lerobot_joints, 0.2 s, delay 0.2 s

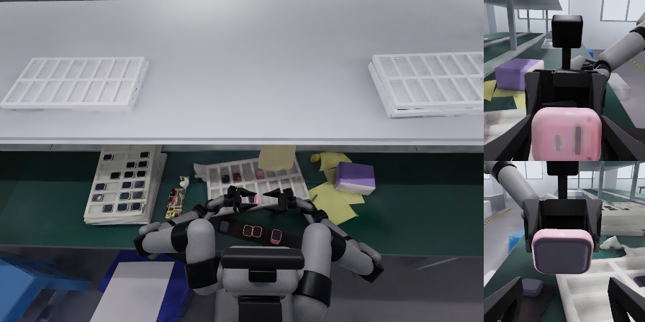R joints 4 56 -30 -108 41 -29 -64, 335 -45 154, 1 100 9, 100 -1 0, 62. L joints -18 55 -58 -100 44 -39 -51, 333 5 176, 0 -99 11, -100 0 1, 49. Camera -109 26 1220, 52 3 -85, 2 -100 -3
{"right_j1.pos": 4.5, "right_j2.pos": 56.1, "right_j3.pos": -29.7, "right_j4.pos": -108.1, "right_j5.pos": 40.6, "right_j6.pos": -29.4, "right_j7.pos": -63.8, "right_grip.pos": 69, "left_j1.pos": -18.3, "left_j2.pos": 55.3, "left_j3.pos": -58.3, "left_j4.pos": -100.5, "left_j5.pos": 43.6, "left_j6.pos": -38.7, "left_j7.pos": -51.0, "left_grip.pos": 54}

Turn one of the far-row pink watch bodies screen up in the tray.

{"right_j1.pos": 3.9, "right_j2.pos": 54.7, "right_j3.pos": -31.2, "right_j4.pos": -109.6, "right_j5.pos": 39.3, "right_j6.pos": -27.2, "right_j7.pos": -61.8, "right_grip.pos": 71, "left_j1.pos": -18.4, "left_j2.pos": 55.2, "left_j3.pos": -58.3, "left_j4.pos": -100.5, "left_j5.pos": 43.5, "left_j6.pos": -38.8, "left_j7.pos": -51.0, "left_grip.pos": 7}
